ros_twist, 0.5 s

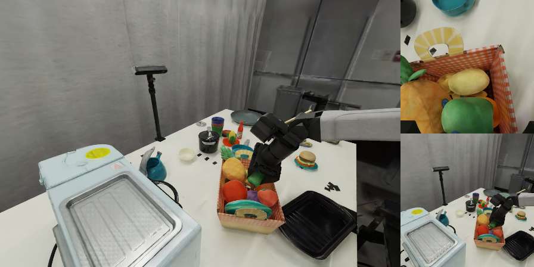R 555 -19 103, 39 -30 -87, -90 -33 -29, 42. Camera 437 430 500, 55 -69 -47, -77 -63 2

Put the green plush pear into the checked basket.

twist: {linear: {x: 0.000, y: 0.000, z: 0.000}, angular: {x: 0.00, y: 0.01, z: 0.00}}
gripper: {position: 0.056}
